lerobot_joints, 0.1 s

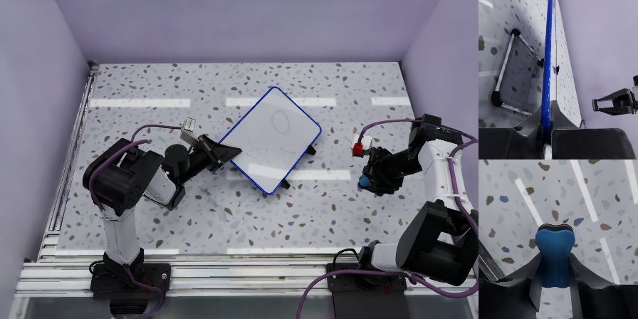R joints -20 76 58 -71 -28 -85, 216 -327 122, 18 44 -88, 91 -40 -1, 29. L joints -27 110 27 77 21 -68, 332 34 100, 67 -74 -10, -19 -30 94, 3. Camera -185 28 969, 49 0 -87, 0 -100 0
{"right_j1.pos": -19.6, "right_j2.pos": 75.9, "right_j3.pos": 58.2, "right_j4.pos": -70.6, "right_j5.pos": -28.2, "right_j6.pos": -85.1, "right_grip.pos": 33, "left_j1.pos": -26.8, "left_j2.pos": 110.1, "left_j3.pos": 26.8, "left_j4.pos": 76.6, "left_j5.pos": 20.8, "left_j6.pos": -67.5, "left_grip.pos": 3}

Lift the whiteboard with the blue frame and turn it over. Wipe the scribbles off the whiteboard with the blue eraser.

{"right_j1.pos": -12.4, "right_j2.pos": 73.7, "right_j3.pos": 57.3, "right_j4.pos": -63.9, "right_j5.pos": -30.9, "right_j6.pos": -70.4, "right_grip.pos": 0, "left_j1.pos": -26.8, "left_j2.pos": 110.1, "left_j3.pos": 26.8, "left_j4.pos": 76.6, "left_j5.pos": 20.8, "left_j6.pos": -67.4, "left_grip.pos": 0}
